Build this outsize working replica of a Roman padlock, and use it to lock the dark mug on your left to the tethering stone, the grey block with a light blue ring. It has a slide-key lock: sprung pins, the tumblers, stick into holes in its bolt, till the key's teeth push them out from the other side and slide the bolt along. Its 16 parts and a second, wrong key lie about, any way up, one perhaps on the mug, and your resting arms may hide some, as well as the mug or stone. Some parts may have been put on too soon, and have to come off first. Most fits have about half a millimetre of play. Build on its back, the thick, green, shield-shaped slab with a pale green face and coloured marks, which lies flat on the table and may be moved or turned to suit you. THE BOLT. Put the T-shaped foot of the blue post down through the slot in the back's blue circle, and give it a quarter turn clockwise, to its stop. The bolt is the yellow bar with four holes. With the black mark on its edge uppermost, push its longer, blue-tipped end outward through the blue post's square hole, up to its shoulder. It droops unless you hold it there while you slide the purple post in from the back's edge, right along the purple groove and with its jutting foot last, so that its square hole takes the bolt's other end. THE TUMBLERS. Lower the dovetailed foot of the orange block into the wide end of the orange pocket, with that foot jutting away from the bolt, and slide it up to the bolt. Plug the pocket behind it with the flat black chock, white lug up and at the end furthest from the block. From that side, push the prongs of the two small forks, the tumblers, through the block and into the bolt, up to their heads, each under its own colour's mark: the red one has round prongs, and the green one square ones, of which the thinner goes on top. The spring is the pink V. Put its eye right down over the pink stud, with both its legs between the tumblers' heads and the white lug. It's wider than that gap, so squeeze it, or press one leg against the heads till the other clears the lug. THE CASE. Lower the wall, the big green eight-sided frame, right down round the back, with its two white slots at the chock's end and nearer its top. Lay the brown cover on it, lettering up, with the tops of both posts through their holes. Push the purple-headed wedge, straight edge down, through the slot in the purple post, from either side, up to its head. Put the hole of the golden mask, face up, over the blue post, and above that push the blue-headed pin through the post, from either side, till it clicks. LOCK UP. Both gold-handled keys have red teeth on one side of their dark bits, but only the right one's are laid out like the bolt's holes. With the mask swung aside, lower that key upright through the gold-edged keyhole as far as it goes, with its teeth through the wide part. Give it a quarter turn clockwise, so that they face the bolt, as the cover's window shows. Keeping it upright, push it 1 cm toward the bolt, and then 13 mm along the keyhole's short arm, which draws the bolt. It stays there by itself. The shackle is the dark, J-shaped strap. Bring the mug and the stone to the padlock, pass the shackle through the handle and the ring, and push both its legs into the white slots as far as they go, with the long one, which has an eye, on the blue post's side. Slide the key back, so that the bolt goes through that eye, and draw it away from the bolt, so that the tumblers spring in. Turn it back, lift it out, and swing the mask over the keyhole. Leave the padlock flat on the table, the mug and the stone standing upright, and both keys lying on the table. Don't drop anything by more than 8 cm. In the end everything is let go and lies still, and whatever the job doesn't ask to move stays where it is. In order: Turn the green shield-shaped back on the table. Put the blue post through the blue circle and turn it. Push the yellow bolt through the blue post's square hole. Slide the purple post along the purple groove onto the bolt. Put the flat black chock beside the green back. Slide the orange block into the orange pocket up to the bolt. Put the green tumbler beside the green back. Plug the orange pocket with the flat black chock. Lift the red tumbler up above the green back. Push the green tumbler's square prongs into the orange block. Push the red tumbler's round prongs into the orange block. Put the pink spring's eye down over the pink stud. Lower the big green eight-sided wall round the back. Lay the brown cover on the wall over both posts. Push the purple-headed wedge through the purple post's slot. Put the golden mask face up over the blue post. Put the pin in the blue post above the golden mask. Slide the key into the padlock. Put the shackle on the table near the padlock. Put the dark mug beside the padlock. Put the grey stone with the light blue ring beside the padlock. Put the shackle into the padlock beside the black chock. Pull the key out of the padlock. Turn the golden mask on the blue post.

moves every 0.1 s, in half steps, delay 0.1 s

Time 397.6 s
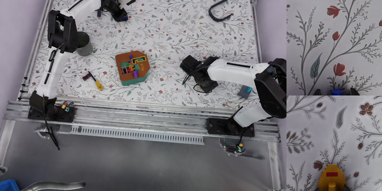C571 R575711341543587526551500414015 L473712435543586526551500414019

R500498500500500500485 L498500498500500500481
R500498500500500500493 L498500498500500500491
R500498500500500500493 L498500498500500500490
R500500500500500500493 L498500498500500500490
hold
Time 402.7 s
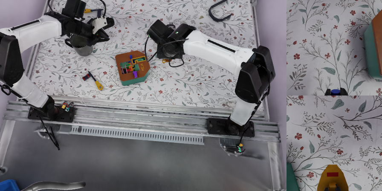C571 R523686367503591542600497499007 L456688383566573520523506403010

R394470506505454512493 L500470460527520476490
R388468507505450512493 L502466462529522474491
R400470506505458514493 L500474468527520476490
R396470504505456514493 L500472464525520476490
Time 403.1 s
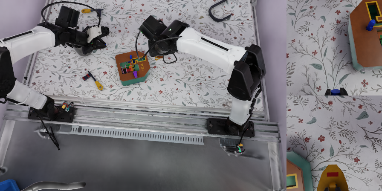C571 R512684369495590543598497518007 L453688372570569518517509402010

R398472500505454512493 L502470466527522476491
R390468505507454514493 L500476458525522476491
R392470502507454514493 L497476456525522478490
R402474498507460512493 L505474478523518481491
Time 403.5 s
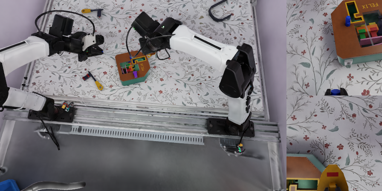C571 R502682371488589544594496534007 L451688365575564517511513401010

R408474499507464514493 L510476495519514483491
R410478501505470514493 L513480509517510485491
R412482501503474514493 L513484511515508487491
R416488505503480514493 L511484511513506487491
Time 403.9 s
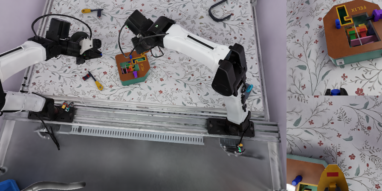C571 R494681374482588545589495545007 L451687363577562516508516402010

R426496502501484512493 L511484511513506487491
R434504498499488510493 L511484511511506489491
R440504498497490510493 L509486512512504491491
R446500493497490512493 L507490510508502496491
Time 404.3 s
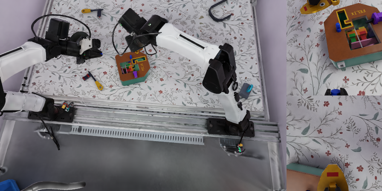C571 R488684377481587545588495547007 L452685363580558517507519402010

R453500489499490512493 L502496508
R457498487499490512493 L500502504
R455498487499492512493 L500504502
R457504487499492512493 L498506500
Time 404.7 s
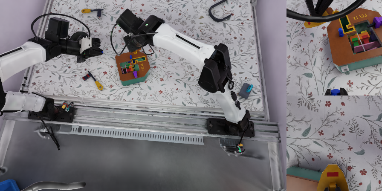C571 R488686377482588544588494547007 L453684364581556518506522403010

R457508487499492514493 L498506500
R457504487501492514493 L498506498
R457500487501492516493 L498504498
R459494486501492516493
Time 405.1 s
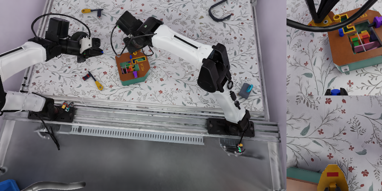C571 R487689377482588544588494548007 L453684364581556518506522403010

R459488486501492516493
R459484486501492516493
R459482486501492516493
R459482486501492514493
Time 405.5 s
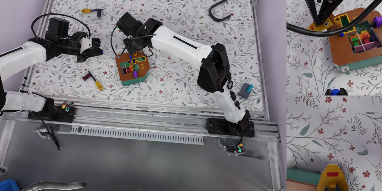C571 R487690377481588544588495548007 L453684364581556518506522403010

R463484486501492514493
R473486490501494510493
R486488497500498508493
R498490502
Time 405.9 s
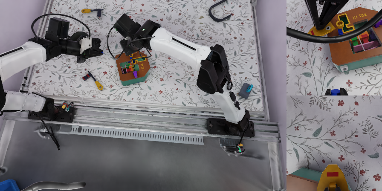C571 R482689375475587543586499551007 L452685364581557517506521402010

R502490504
R506492504
R506492504
R506492504
R504492502
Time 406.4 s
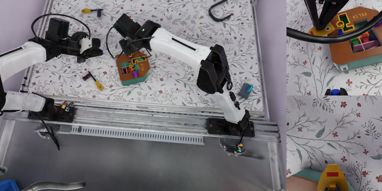C571 R481689375475587543586500551007 L452685364580557517506521402010

R504492502
R502492500
R502492500
R502492500
R502494500
R502494500
R502494500
R502494502
R502494502
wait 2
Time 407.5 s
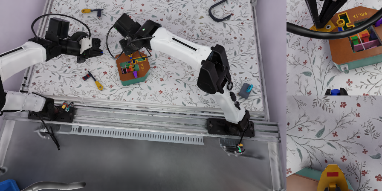C571 R482688375475587543586500551007 L452685364580557518506521402010

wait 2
R500500504
R502504508
R502506508
R500508506
R502508506
R502508506
R502508508
R500508506
R500508506
R502508506
R502508506
R504508504
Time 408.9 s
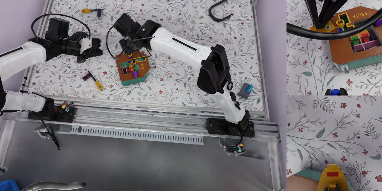C571 R482688375474586543586500551007 L452685364580557518507521402010

R504506504
R502504502
hold
hold
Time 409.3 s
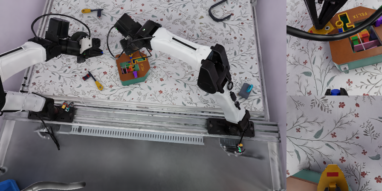C571 R482689376475587543586500551007 L452685364580557518507521402010

hold
R500502498
R502504498500500498493
R502504498
R502506498
R502506498
R500506498
R500504500
R500506500
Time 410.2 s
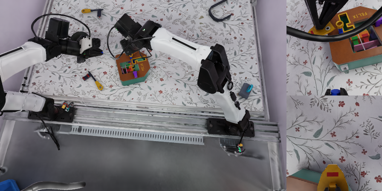C571 R482689376475587543586500551007 L452685364580557518507521402010

R500506500
R500508500
R498506500
R498506500
R500508498
R500508498
R498508500
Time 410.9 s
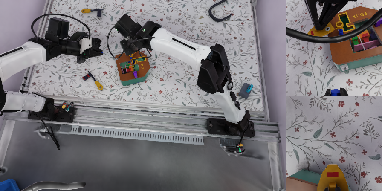C571 R482690376475587543586499551007 L452685364580557518507521402010

R496502500
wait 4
R500506498
R500510498498500498493
R500512498
R500514498
R500520498
R500524498
R500530498
R502536498
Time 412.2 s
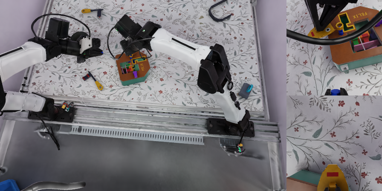C571 R482691376475586544586500551007 L452685364580557518507521402010

R500536496498498498493
R496532494
R496524494
R496522494
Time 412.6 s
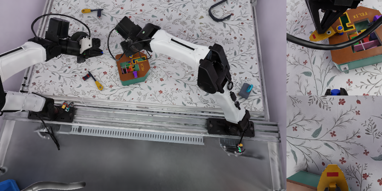C571 R482693376475586544586500551007 L452685364580557518507521402010

R496522494
R496522494
R496522494
R496522494
R498522496
R500520498
R500516498
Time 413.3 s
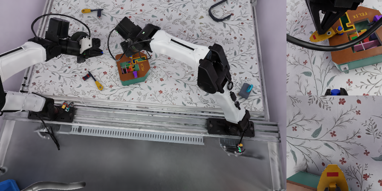C571 R482693376475586544586500551007 L452685364580557518507521402010

R500514498
R500512498
R500512498
R500510498
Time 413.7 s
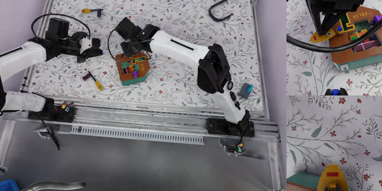C571 R482694376475586543586500551007 L452685364580557518507521402010

R500506498
hold
hold
hold
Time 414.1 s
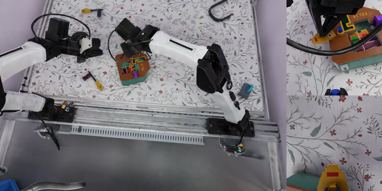C571 R482695376475587543586499551007 L452685364580557518507521402010

R502498502
R504498504
R502498504500500500526
R500500500500500500526
R500498500500500500523
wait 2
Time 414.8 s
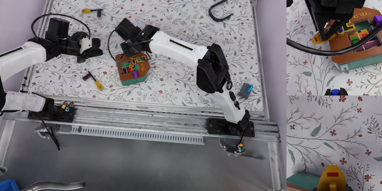C571 R482695376475587543586499551032 L452685364580557518507521402010

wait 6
R500486500
R500470500
R498444492
R497420486504500502500
R504422458510500503500
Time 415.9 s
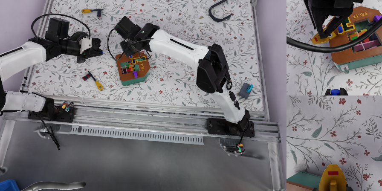C571 R481690377474586544586500551032 L452685364580557518507521402010

R514436433518504505500
R517432415525504509500
R515420415531506520500 L517498509494500502491
R514416431538510530500 L531494516490498507491
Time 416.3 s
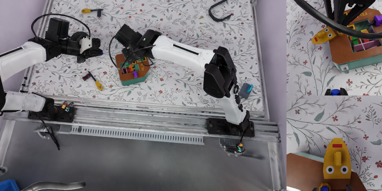C571 R485689363477586546584494554032 L452685364580557518507521402010

R527434440538514532500 L544492525487496511491
R535452448536516532500 L562492530481492517491
R535462450534514534500 L568498532475488522491
R539466452534514536500 L572502532471484526491
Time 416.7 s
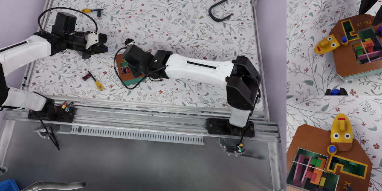C571 R492689351472578556585493552032 L462682368578561514505516401010

R542472457534514538500 L574510528472480530491
R542476459534514540500 L574514524474478532491
R542482463534514540500 L573516518474478534491
R536494472537514544500 L575522512478478533491
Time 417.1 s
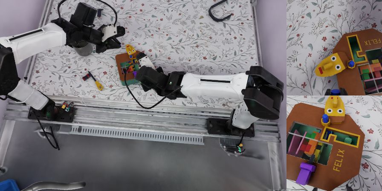C571 R502693341467568565586494550032 L476681371571570511508507401010

R533504480541512546500 L573524508480476533491
R519498491539512544500 L556526501484478529491
R516494497539512544500 L554528497486478529491
R510488501541512544500 L554530495490478529490
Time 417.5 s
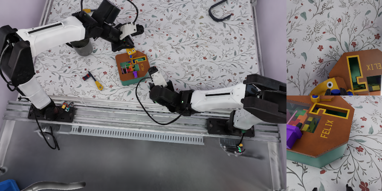C571 R509700336461554574588497548032 L488683371562578509514501401010

R508488504534510534500 L556532495492478527490
R504480506524510525500 L551536489493482524491
R493458510517508523500 L526532494495484520490
R491456511513506519500 L508536502497486516490
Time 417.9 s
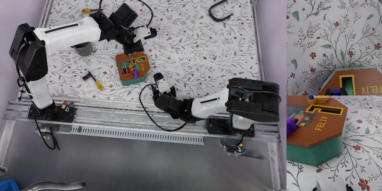C571 R510703336458542580589501546032 L498686368554584510520499402010

R496470506509506514500 L498536504499488514490
R500478504506504508500 L498536506501492510490
R504486502504504506500 L494538504501494510490
R504492500 L492538502500496508490
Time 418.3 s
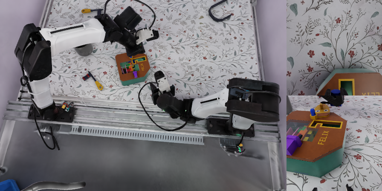C571 R509699337457537582589504545032 L498689369551585511523499403010

R504496498 L488538503502496506490
R502496498 L486538503500496506490
L484530503502496506490
L484520505502496504491
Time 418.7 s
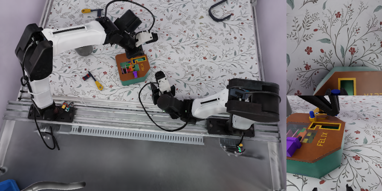C571 R510699337458537583590504544032 L497692368550586511524498403010

L482516503
L484512503
L490502505
R502504500 L494496506506498502491
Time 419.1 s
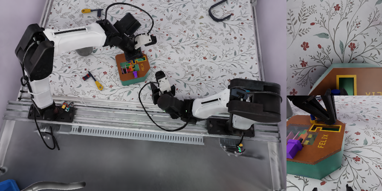C571 R510698337457536583590504544032 L495695367548587510524497403010

R502504500 L494494508506498500491
R502504500 L494494508506498502491
L494494506
L494492506
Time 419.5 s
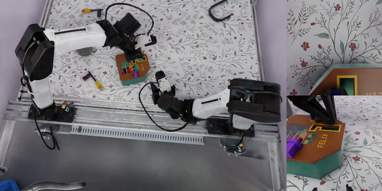C571 R510698337457536583590504544032 L495695367548587511524498403010

L496492504
L496494502
L498496500
hold
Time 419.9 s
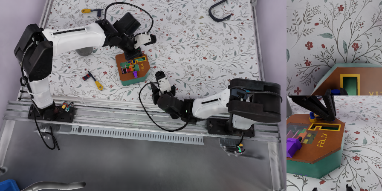C571 R510699337458537583590504544032 L495694368548587513525500403010

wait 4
L498502498
L496502498
L496502498
L496502498
L496500498
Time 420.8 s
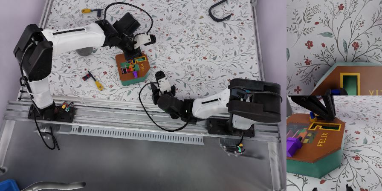C571 R510699337457537583590504544032 L495695368548587513525500403010

L496498500
L494496500
L494496500
L494498500
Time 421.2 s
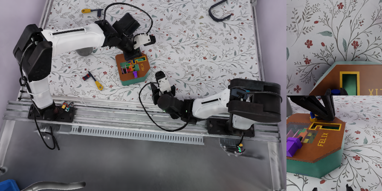C571 R510699336457537583589504545032 L494695368548587513525500403010

L494498500
L496500500
L496500500
L496498500
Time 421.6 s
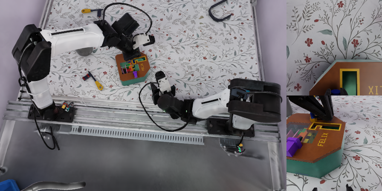C571 R510699336457537583589504545032 L493695368547587513525500403010

L496498500
hold
hold
hold
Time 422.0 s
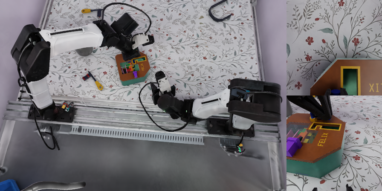C571 R510699336457537583589504545032 L493695368547587513525501403010

hold
L498500498
L496498498
L494498498
L494498498
L492498496
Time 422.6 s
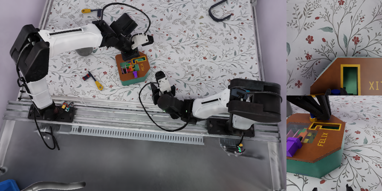C571 R510699336457537583589504545032 L492695367547587513525501403010

L490498497
L486500495
L488498495
L492498496
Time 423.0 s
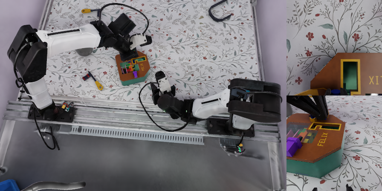C571 R510699336457537583589504545032 L490695367547587513525501403010

hold
hold
hold
L500500496
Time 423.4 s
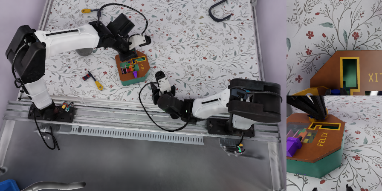C571 R510699336457537583589504545032 L489694367548587513525501403010

L502500496
L502500496500502500525
L502500496500502500525
L502500496500502500523
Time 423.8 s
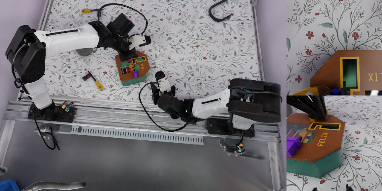C571 R510699336457537583589504545032 L489694367548587513525501403032

L502502496
L502504496
L502504496
L502504496
L502504496
L502504496
L502504498
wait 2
L496488502
L492474502500498502500
L474458502502504504500
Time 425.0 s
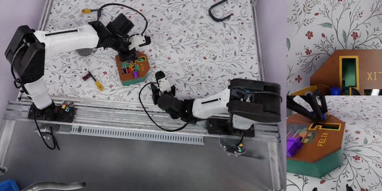C571 R510699336457537583589504545032 L489694366548587512524500403034

L460442500504510508500
L440442504511524511505
L424452505515534515505
L412476499515544521500
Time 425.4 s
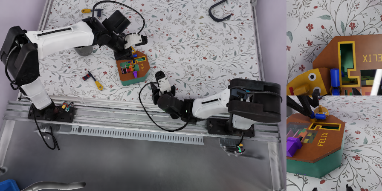C571 R510699336457537583589504545032 L482689366545589511517504401039

L407496491512550525500
L403510480508554528500
L400520472506556528500
L400520466504558526500
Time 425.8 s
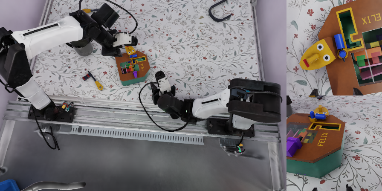C571 R510699336457537583589504545032 L469688366538592508494512401039

L404516464501560522500
L408514461499560520500
L409514457497562518500
L411516451495562518500
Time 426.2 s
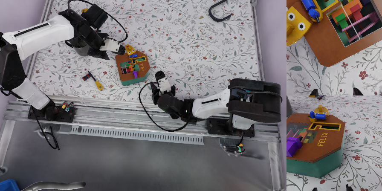C571 R510699336457537583589504545032 L456690363531595502467513406039

L413514447493562516500
L414512443491562513500
L418512441489560511500
L439510450488546509500
